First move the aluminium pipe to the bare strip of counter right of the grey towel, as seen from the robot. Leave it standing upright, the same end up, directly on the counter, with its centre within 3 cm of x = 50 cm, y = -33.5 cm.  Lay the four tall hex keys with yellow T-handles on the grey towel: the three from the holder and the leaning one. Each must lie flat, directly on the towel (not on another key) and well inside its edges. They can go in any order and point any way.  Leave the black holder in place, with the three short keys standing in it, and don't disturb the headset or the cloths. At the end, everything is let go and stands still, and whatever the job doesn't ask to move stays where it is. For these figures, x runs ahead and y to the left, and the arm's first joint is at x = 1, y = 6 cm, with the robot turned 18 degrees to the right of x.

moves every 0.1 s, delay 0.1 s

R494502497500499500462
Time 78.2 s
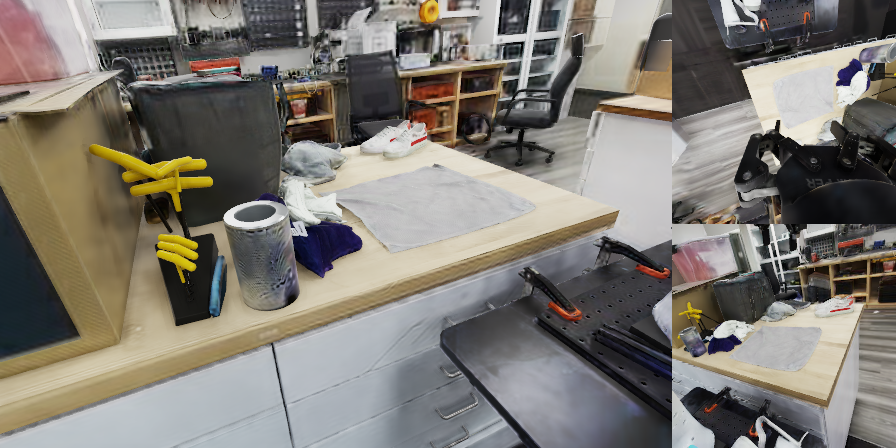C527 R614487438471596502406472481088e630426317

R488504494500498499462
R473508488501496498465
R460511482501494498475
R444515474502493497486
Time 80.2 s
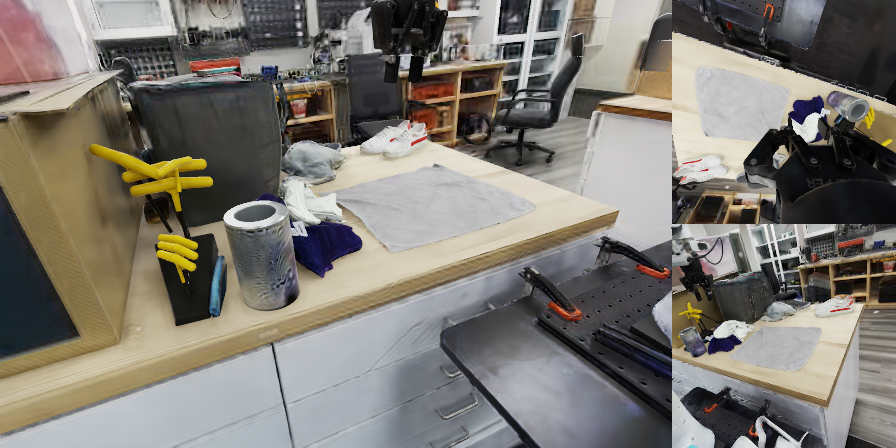C527 R521518394490599499423491437050e618425321

R421533474501491495500
R422537476501491495500
R422539476501492495500
R426542478500493496500
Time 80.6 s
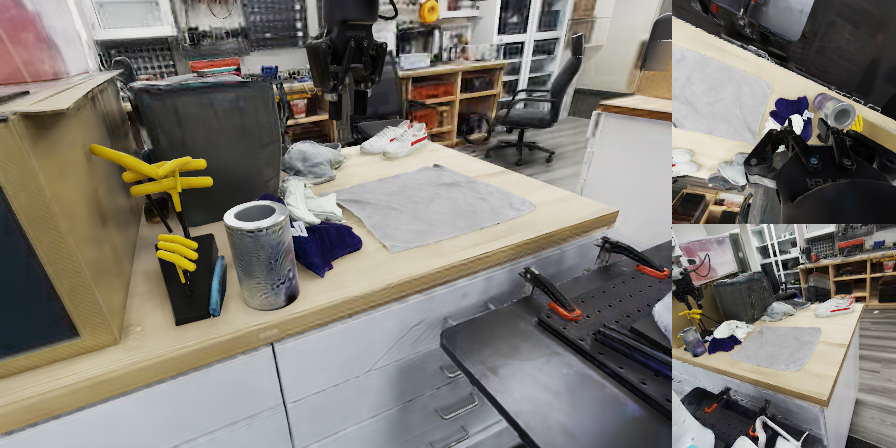C527 R502527385494600499429495429050e607425331

R429543480500493496500
R438541484500495497500
R445538487500496498500
R455532491500497498500
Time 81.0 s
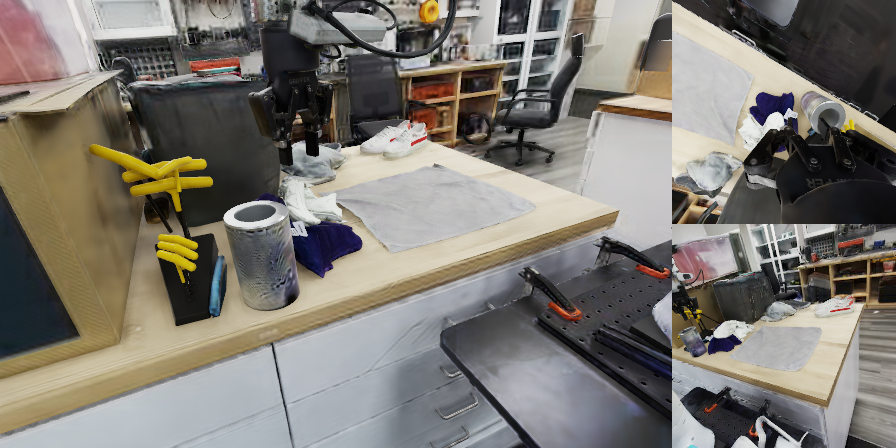C527 R482541376498600499437498423050e589430345

R463527493
R473518497
R479512499501500500500
R486505501
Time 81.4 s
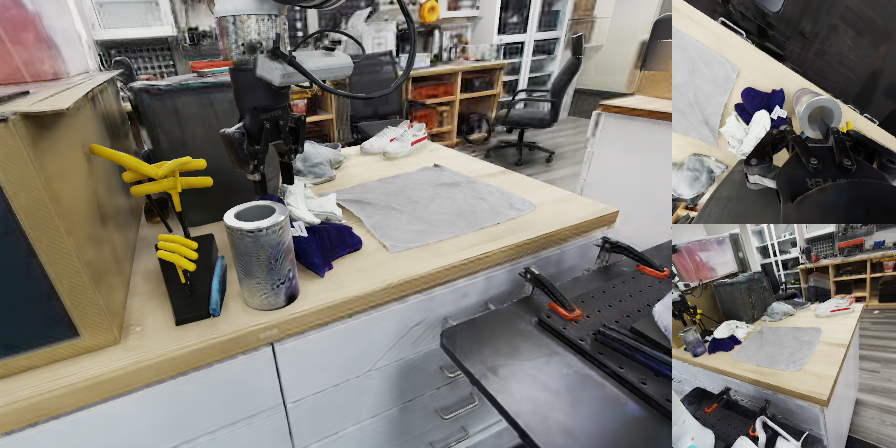C527 R473550373500600498439498421050e580436351

R490500502
R493498503
R494497503
R495498502
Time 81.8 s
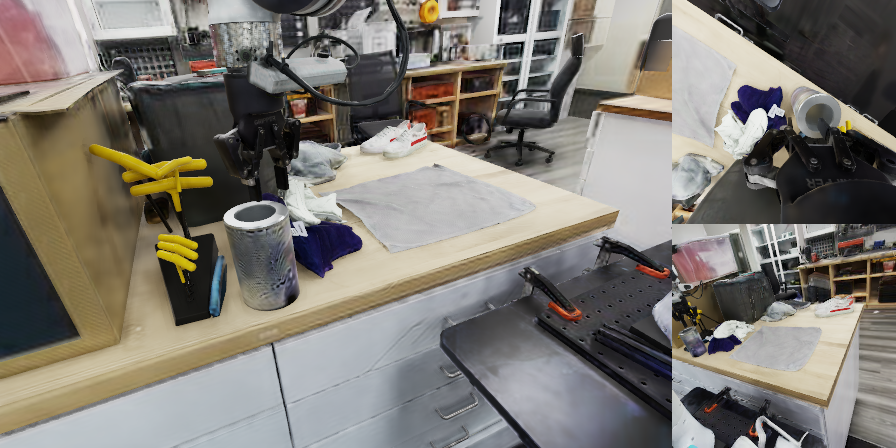C527 R471551373500600498439498420050e578437352

R496498502
R497499502
R498499501
hold
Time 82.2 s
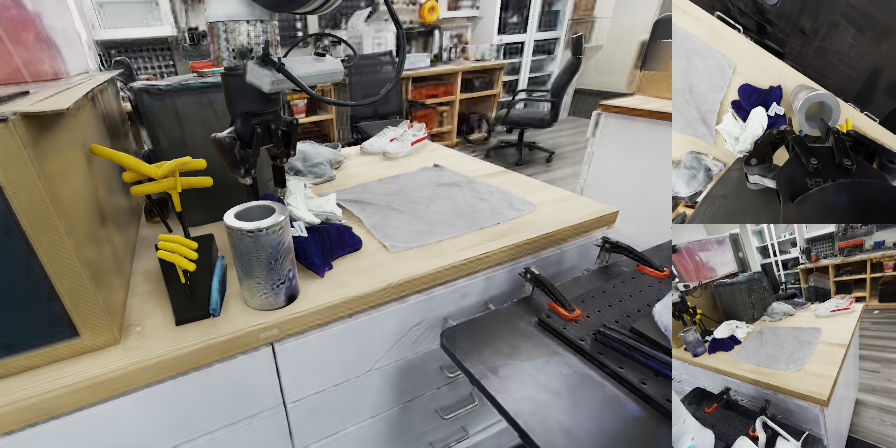C527 R470551373499600499439499421050e578437352

hold
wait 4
R502505500
R503511500
R504518500
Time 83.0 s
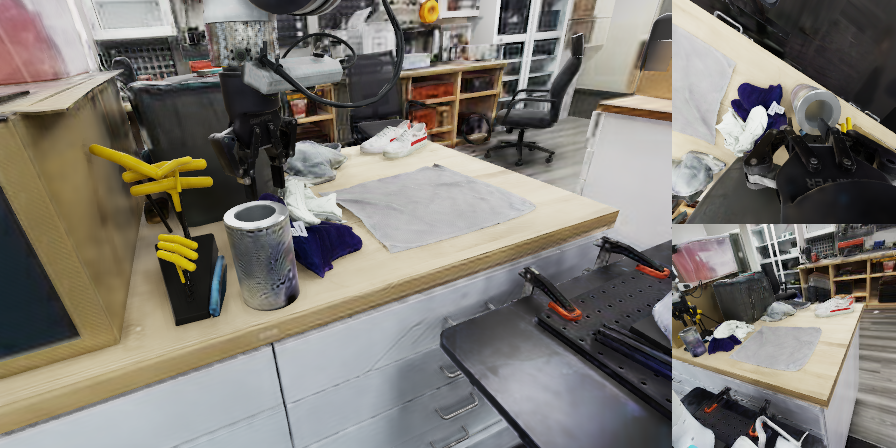C527 R470551373499600500439499421050e577438352

R504523500
R503525500
R503526499
R503526499
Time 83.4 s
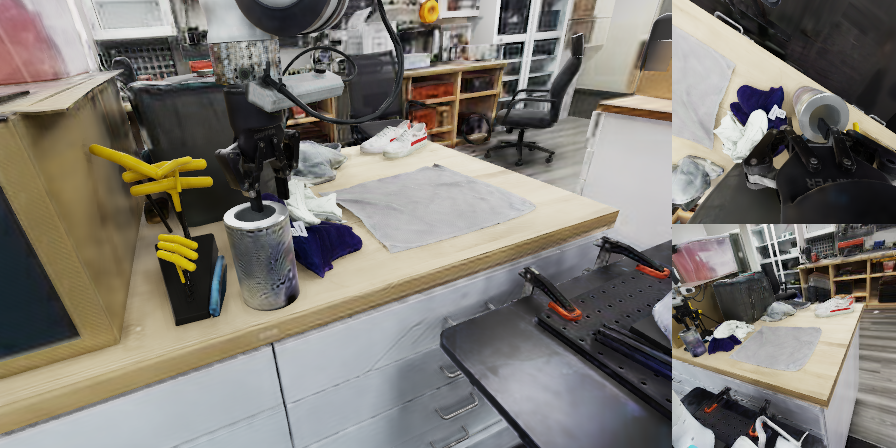C527 R471557374501600499439500421050e575439354

R503525499
R502521499
R502516499
R501509499
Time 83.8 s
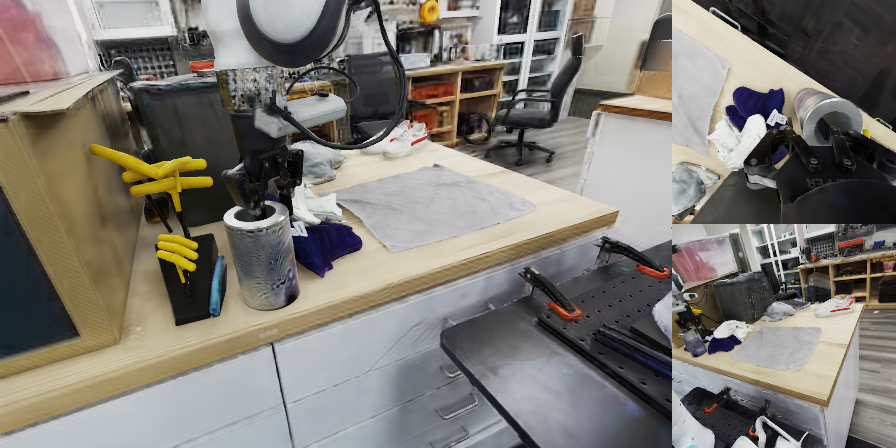C527 R472564374502600499439500421050e573441355

R501505499
R501502499
R501501499
R501501499
R501501499
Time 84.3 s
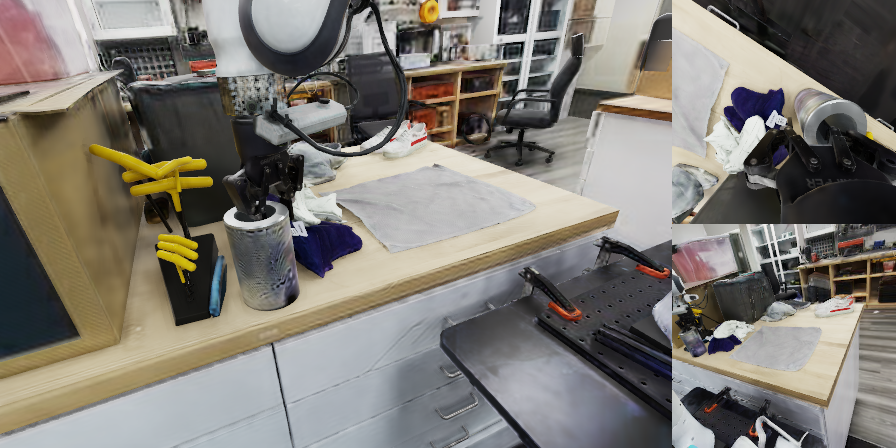C527 R472565374501600499439500421050e573442356

R502501499
R503500499
R503498500
R503497501
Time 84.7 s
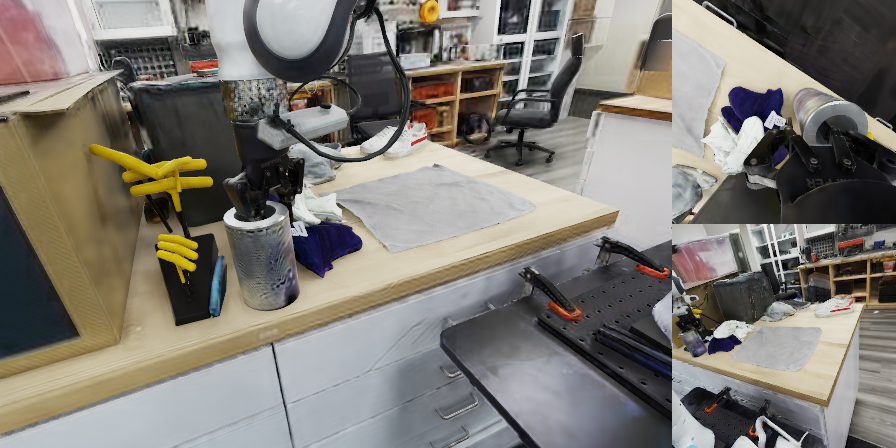C527 R471566373500600499439499421050e573442356

R502496501
R502497501
R501498500
hold
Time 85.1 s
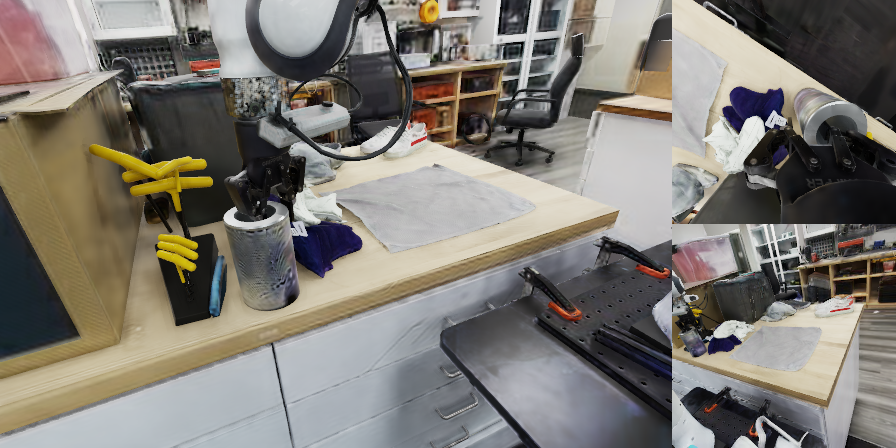C527 R472566373499600500439499421050e573441355

hold
hold
hold
R500500500500500500460
R500500500500500500460
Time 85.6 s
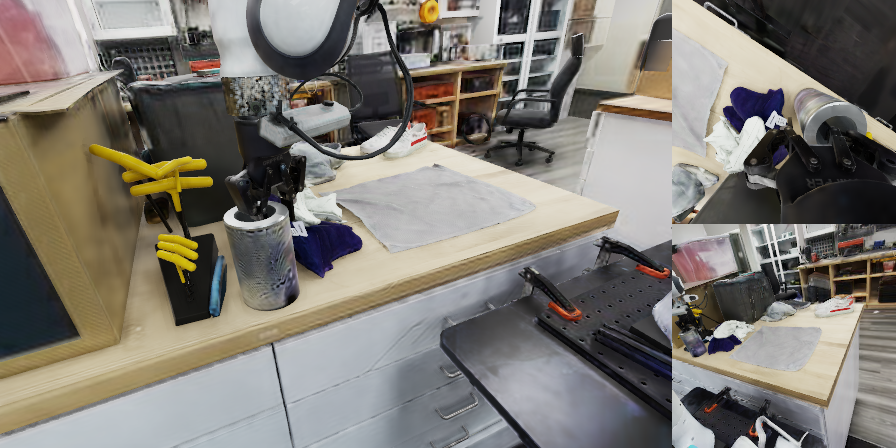C527 R472565373499600500439499421049e573441355

R500500500500500500460
R500500500500500500463
R500500500500500500473
R500500500500500499480
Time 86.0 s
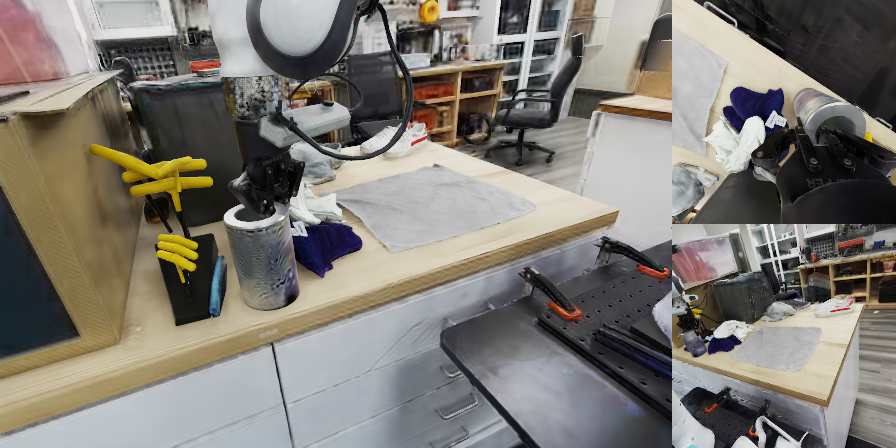C527 R472565373499600500439499421020e574441355

R500492500500500499480
R500484500500500499480
R500466500
R500447500
R499429500
R495412500
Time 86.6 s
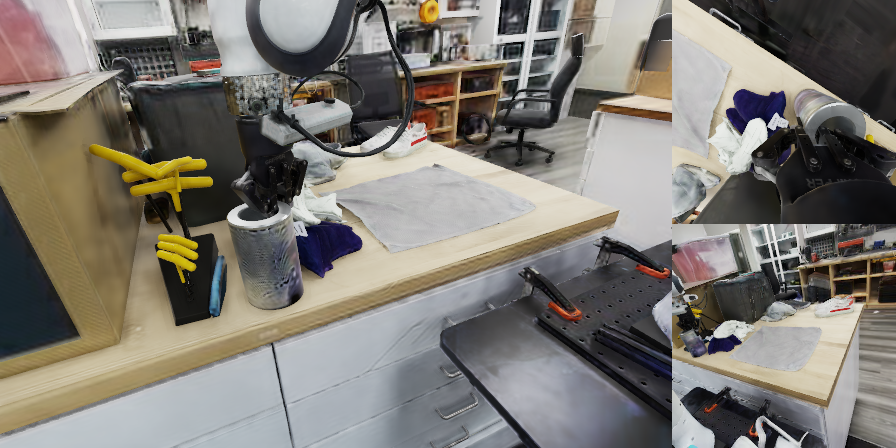C527 R474564373503600500439501421020e574440354

R489417500500499504490
R486429498500498506490
R487434496499498505490
R489436495498497504490
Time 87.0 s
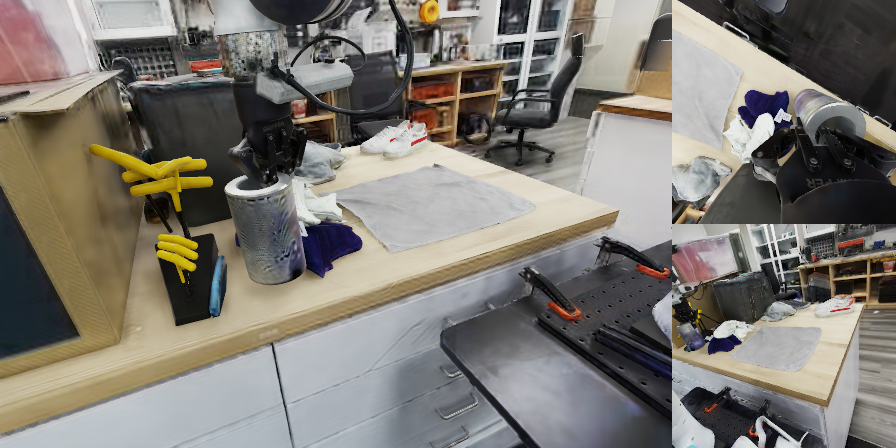C527 R475553374503600501437503423020e578437351

R489438496498497504490
R488440497499497505490
R487445498499497505490
R487451498499497505490
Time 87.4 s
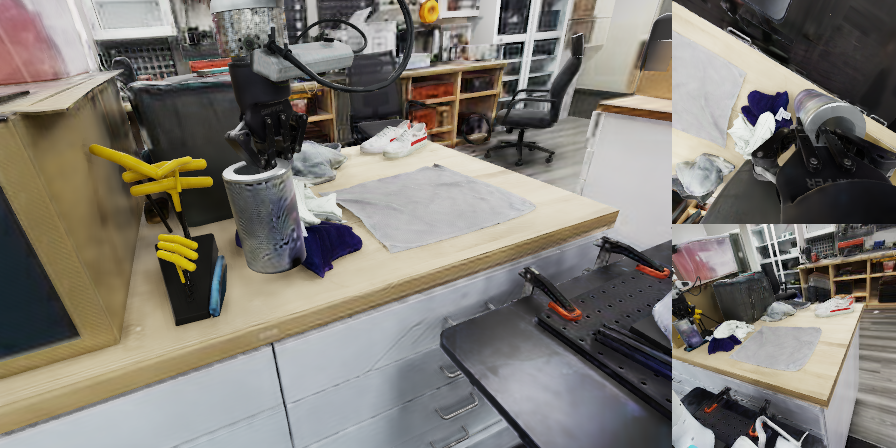C527 R476547373504600501437503423020e580435350

R487455497498497505490
R487458497498497505490
R487458497498497505490
R487458498498497505490
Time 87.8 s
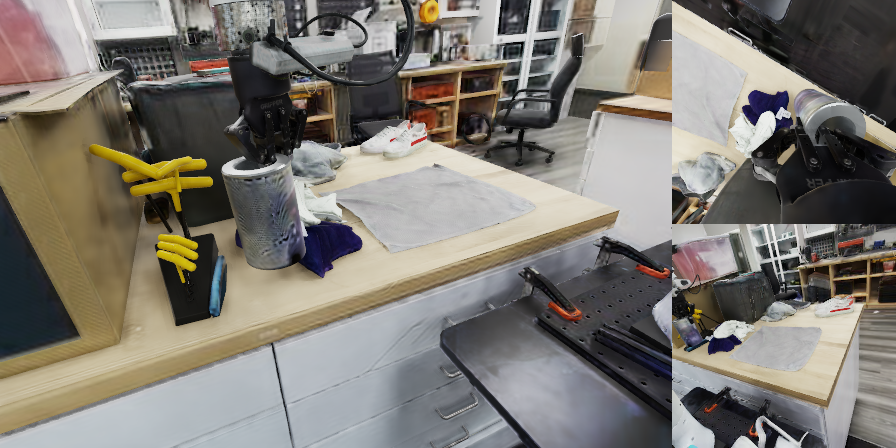C527 R476546373504600501437503423020e581435349

R488461498499497504490
R491471499500498503490
R496486500
hold
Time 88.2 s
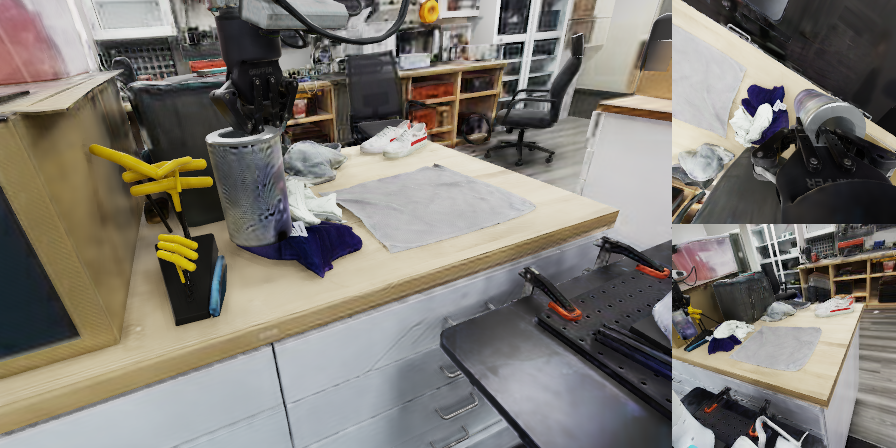C527 R473536373500600500438500421020e584433347

R501509501
R500510502
R499509502
R497506501
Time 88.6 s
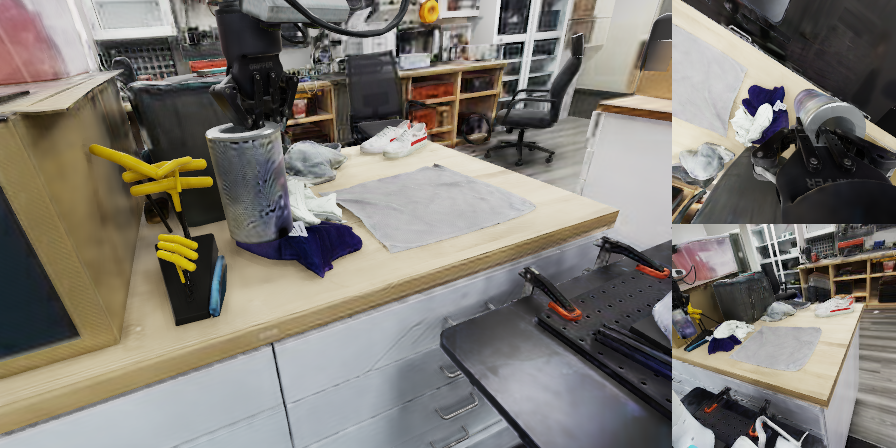C527 R473534373500600500439500421020e584433347

R497503501
R496500501
R496498501
R496498501
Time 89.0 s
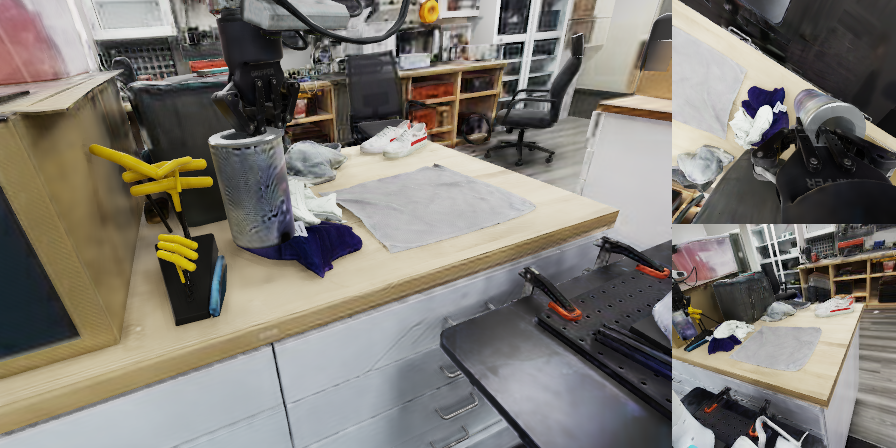C527 R473536373501600499439500421020e583433348

R497498501
R498498501
hold
hold
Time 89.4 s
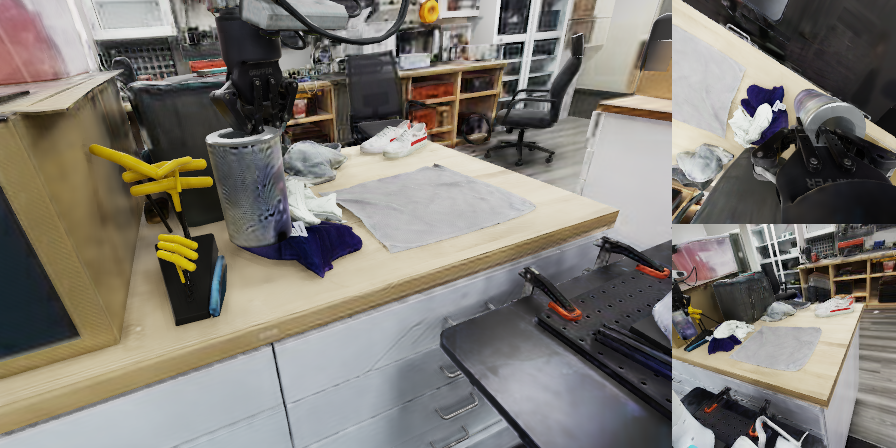C527 R472536373500600499439499421020e584433348

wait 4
R507500504
R513499509
R527498520500502500490
R541496529
R560494540500504500490
R574492547500505500490
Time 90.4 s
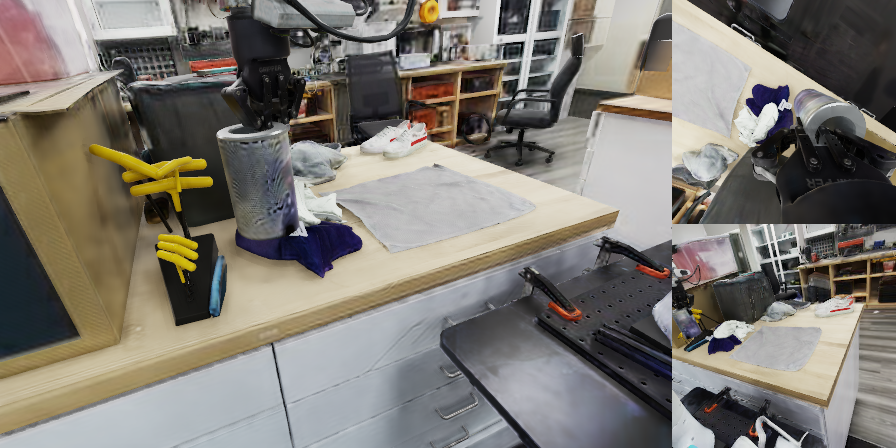C527 R477535379500600500438500422020e586432347

R583491550500505500490
R587491549500505501490
R587493548500505501490
R585495546499505502490
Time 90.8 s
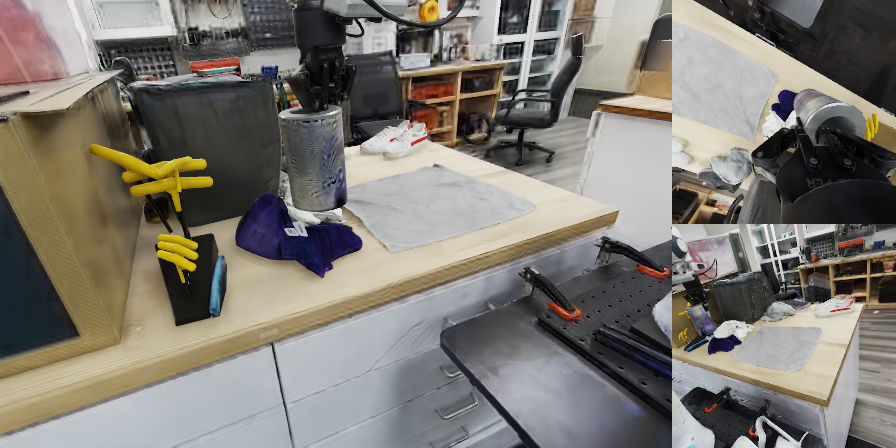C527 R497533396501600500434501425020e596428343

R582498545499505502490
R580500546499505502490
R578502547500505502490
R576503547500505502490
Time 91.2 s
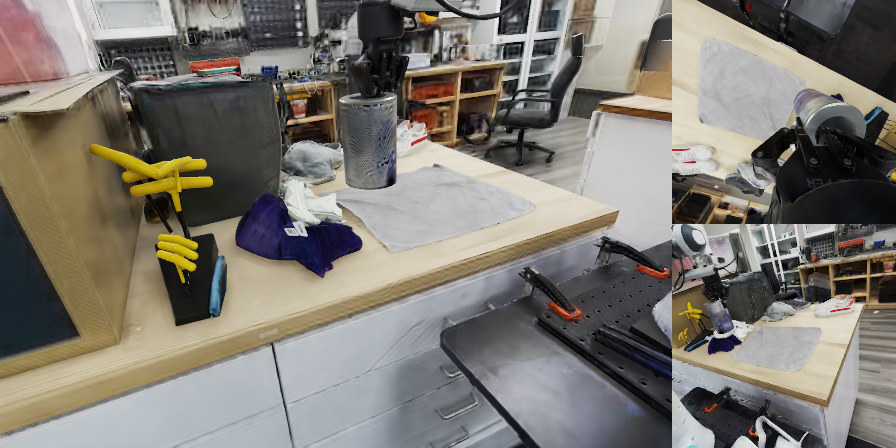C527 R521532413501600500430501428020e605426340

R575505548499505502490
R574506548499505502490
R573507550499505501490
R571509551499505501490
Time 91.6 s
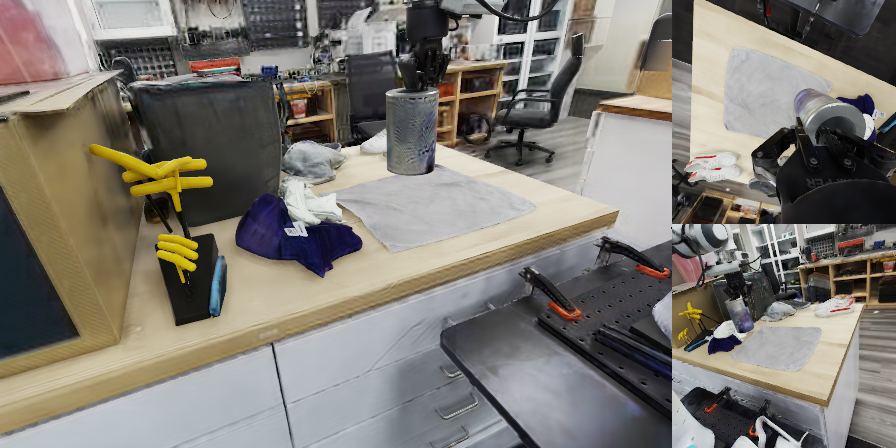C527 R543533431501600500426501432020e609425341

R569512552499505501490
R567515555499504500490
R565518558499504500490
R564519561499504500490
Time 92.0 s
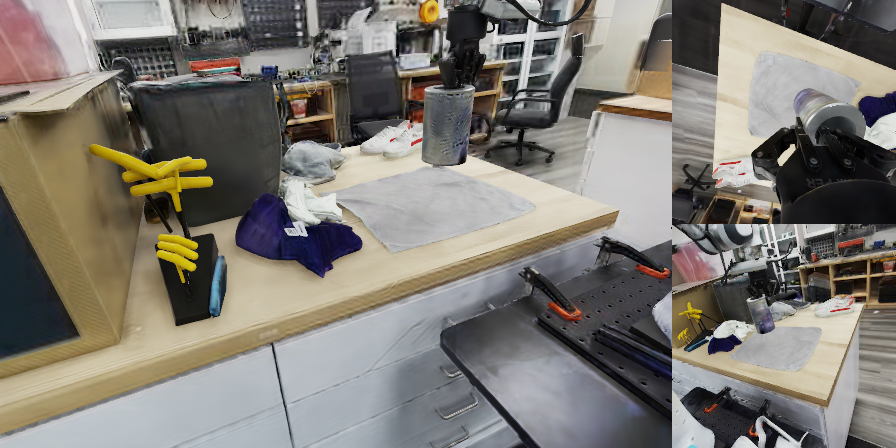C527 R565535446499600501423500437020e611426345

R563519563499504500490
R563520563499504500490
R562520563498505500490
R562520563498505500490
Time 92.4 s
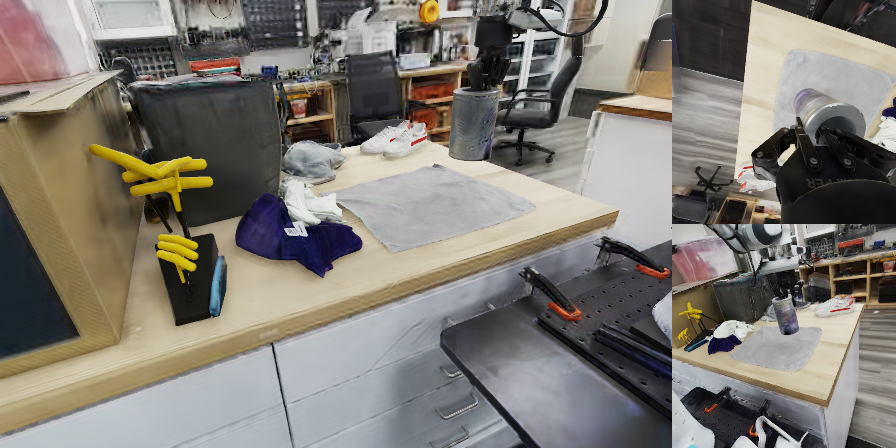C527 R583539462500600502420501440020e610428354

R561522563498505501490
R560523562497504501490
R553533554497504501490
R545542545496503501490
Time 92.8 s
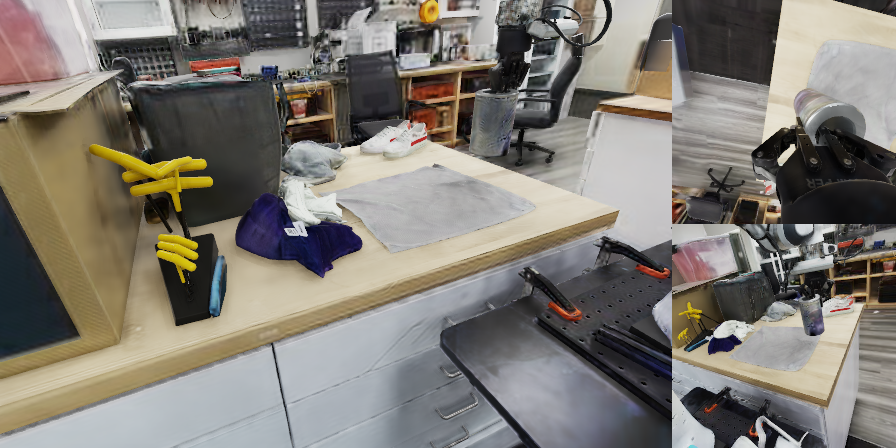C527 R605544483501600503417502445020e610435370

R530550530496502501490
R518554519496501501490
R508547509496501501490
R503537503497501502490
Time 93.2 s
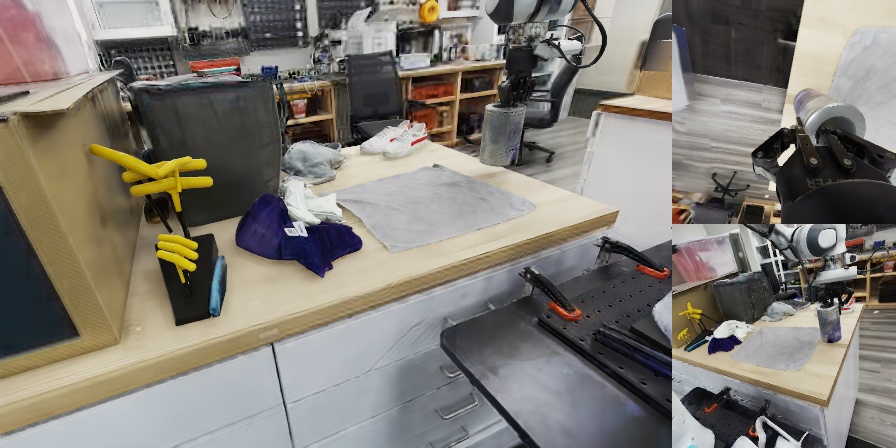C527 R616556493501600502416502446020e611443382

R501526499497500502490
R501518497
R502511496
R502508495
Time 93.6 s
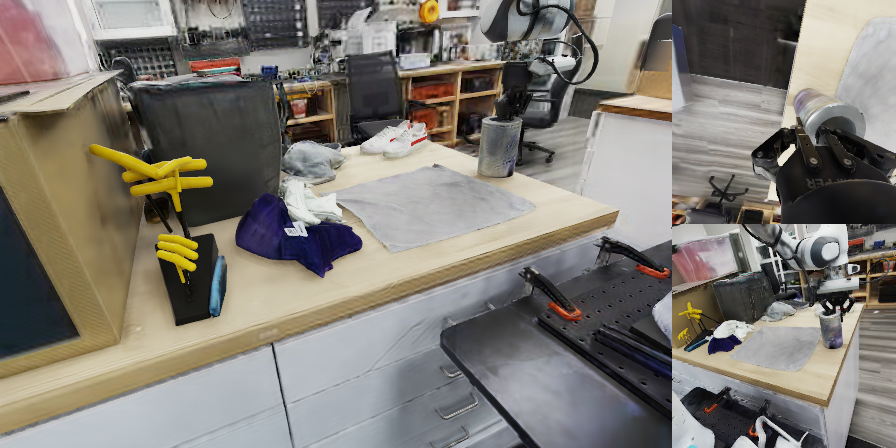C527 R616563495501600501416502446020e610447387

R502507494
R502507493
R502508492
R502507492
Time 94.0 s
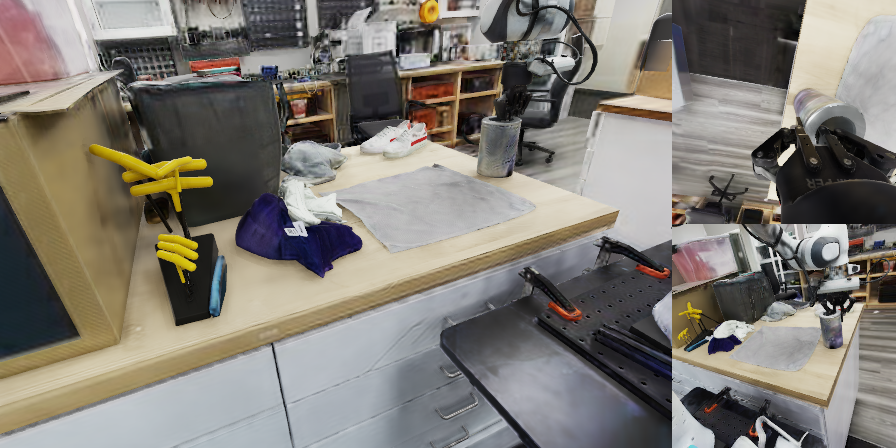C527 R616563496501600501416502446020e610447387

R502506493
R501503494
R500502494
R500501494
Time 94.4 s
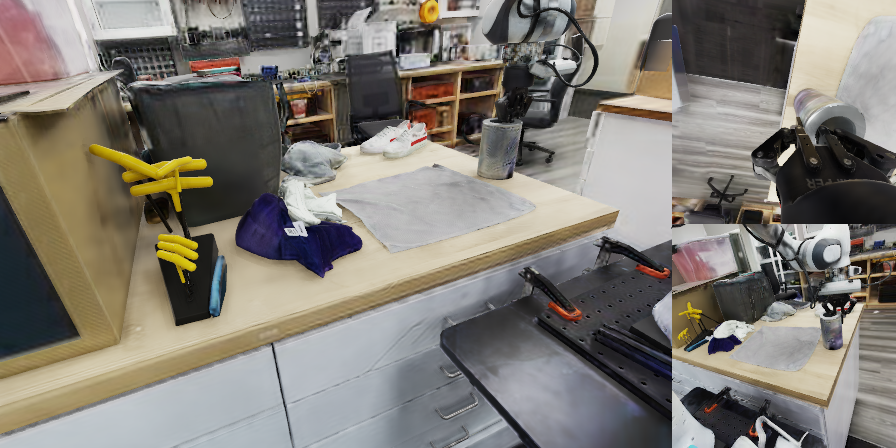C527 R616565495500600501416500446020e610448388

R500501494
R500501494
R500501494
R500501495
R500501495
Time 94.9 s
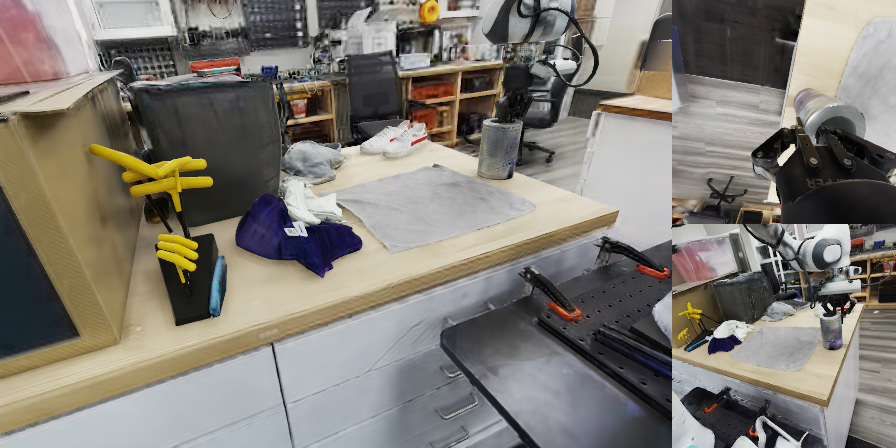C527 R616565495500600500416500446020e611448388

R500501495
R500501496
R500501496
R500501497
R500501497
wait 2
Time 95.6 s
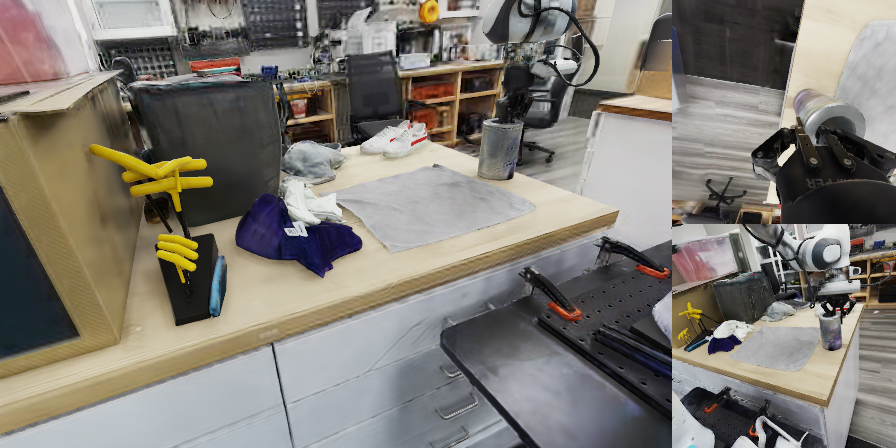C527 R616565494499600499416499446020e611447387

hold
hold
hold
R500501501501500500522
R500501501501500500522
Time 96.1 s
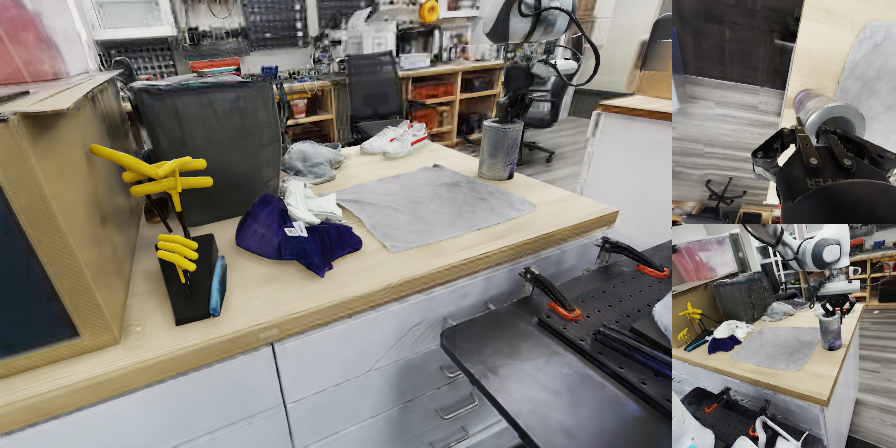C527 R616565493499600499416499446020e611447387

R500501501501500500522
R501506500500501499514
R502507499
R502504500
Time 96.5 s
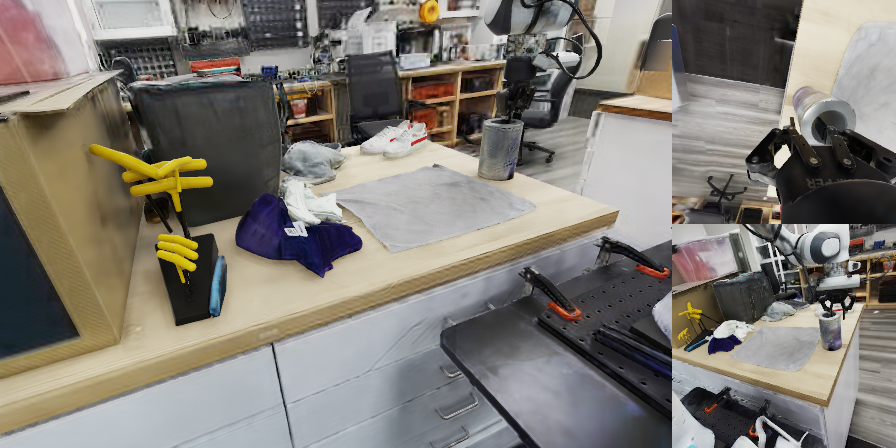C527 R616561493499600501416499446042e611445385

R502483502
R502464503
R486449496499502500500
R470443489498504501500
